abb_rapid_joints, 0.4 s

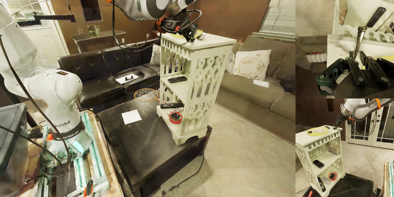R joints 48 -17 -49 -128 -21 156 10, 643 -26 752, 65 4 -76, -5 100 1, 24. Camera 117 -530 894, 39 72 -58, 87 -50 -4
MoveAbsJ [48.3,-17.2,-49.3,-127.6,-21.2,156.2,9.5], vmax, fine, tool0;
g_MoveTo 24.5;

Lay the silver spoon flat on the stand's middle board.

MoveAbsJ [48.9,-15.2,-50.0,-126.2,-20.6,156.7,9.3], vmax, fine, tool0;
g_MoveTo 0.0;
